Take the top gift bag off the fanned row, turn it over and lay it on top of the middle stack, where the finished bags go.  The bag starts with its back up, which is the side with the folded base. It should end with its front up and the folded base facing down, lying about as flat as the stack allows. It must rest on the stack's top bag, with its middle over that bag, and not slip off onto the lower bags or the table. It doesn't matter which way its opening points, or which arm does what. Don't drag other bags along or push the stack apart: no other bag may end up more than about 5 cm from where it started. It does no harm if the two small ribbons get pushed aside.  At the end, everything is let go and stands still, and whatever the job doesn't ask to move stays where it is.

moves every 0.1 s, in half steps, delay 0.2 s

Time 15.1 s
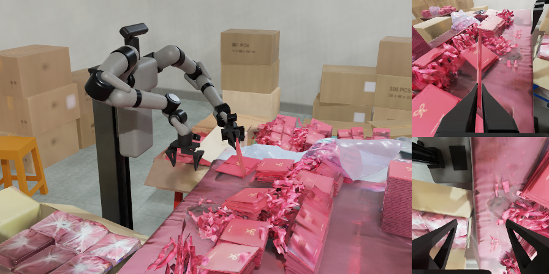C520 R479673646498600498593501463089e412584615 L532671694512538408401504488007e484610802

L494504504491470580494
L498500502493474566494
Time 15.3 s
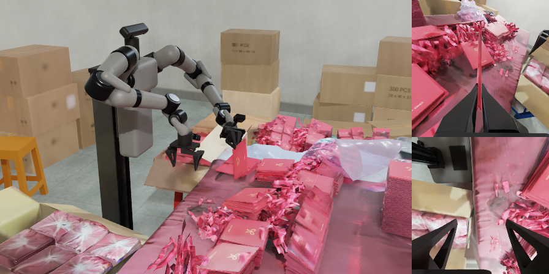C520 R479673646498600498593501463089e412584615 L531672694512538408409467475007e484609803

L506504492495486540494
L510508480494498518494
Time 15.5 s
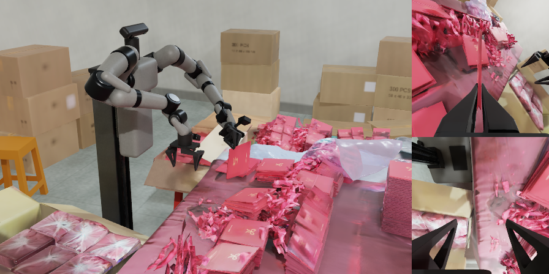C520 R479673646498600498593501463089e412584615 L530672694511538408425442467007e484609802

L513510456488506516494
L517510438484510522494
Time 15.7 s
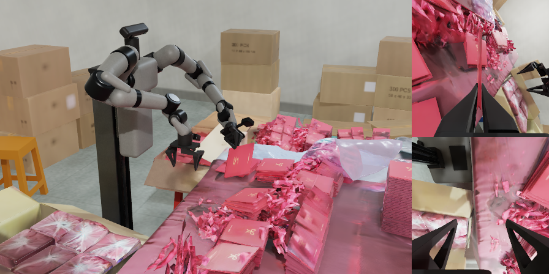C520 R479673646498600498593501463089e412584615 L531673694510538408434434465007e485610801

L515508444486508518494
L513504440484508518494
